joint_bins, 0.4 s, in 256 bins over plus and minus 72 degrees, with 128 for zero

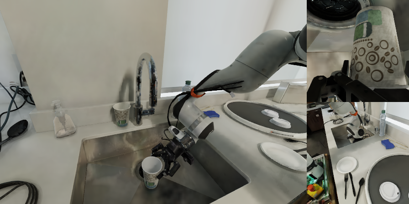R joints 8 42 17 -117 83 134 -151, 460 395 -90, -12 85 -52, -99 -12 4, 87. Camera 122 550 395, 84 -36 -40, -37 -93 5

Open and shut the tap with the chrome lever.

128 124 126 125 125 128 131 255
